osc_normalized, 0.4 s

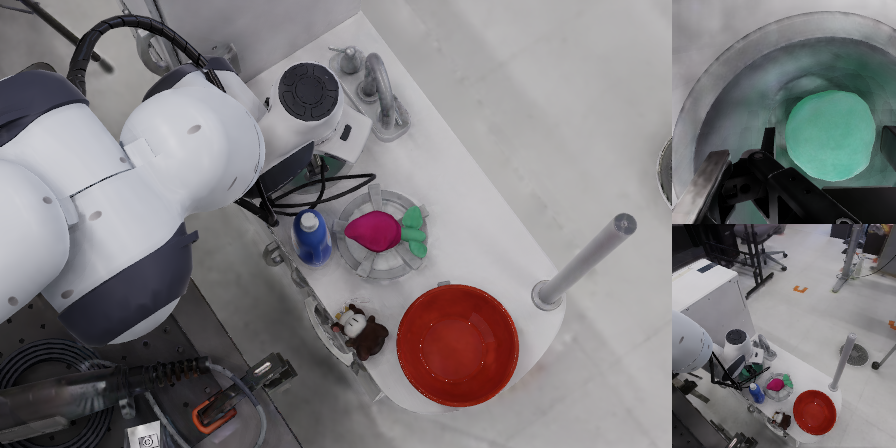R 567 197 -22, 4 21 -98, 17 96 21, 76. Camera 373 -220 1232, 13 21 -97, 85 -53 0

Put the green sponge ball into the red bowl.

[0.001, 0.001, 0.001, 0.000, -0.004, 0.007, 0.26]
